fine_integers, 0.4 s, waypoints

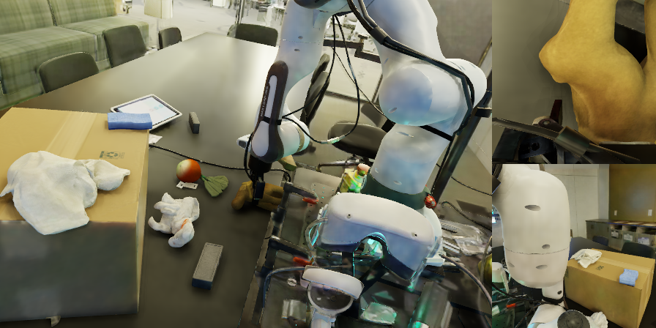R 325 -247 21, 0 0 -100, -36 93 0, 85. Camera 193 678 690, 16 -85 -51, -95 -28 16
32497,-24719,2105,5812,-30828,-3,8480

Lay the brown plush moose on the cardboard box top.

32371,-24675,2232,5676,-30858,8,4211
